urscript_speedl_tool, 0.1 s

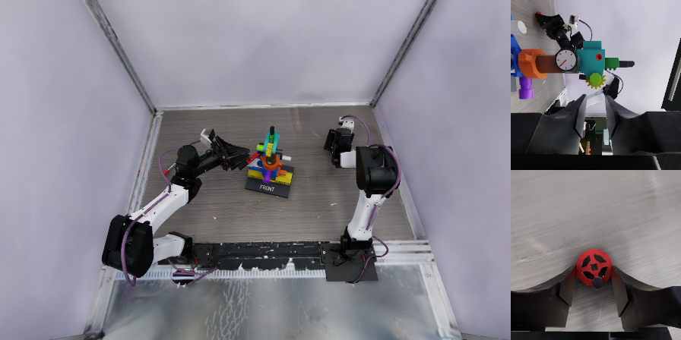R 350 937 659, 23 50 84, 96 -1 -26, 55. L -55 678 444, 86 0 51, 0 -100 0, 32. Camera 956, -3 87 49, 100 3 0

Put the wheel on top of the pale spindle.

speedl(in_tool([0.000, 0.000, 0.000, 0.00, 0.00, 0.00]), a=5) # right
rq_move(213) # right
speedl(in_tool([0.000, 0.000, 0.000, 0.00, 0.00, 0.00]), a=5) # left
rq_move(162) # left
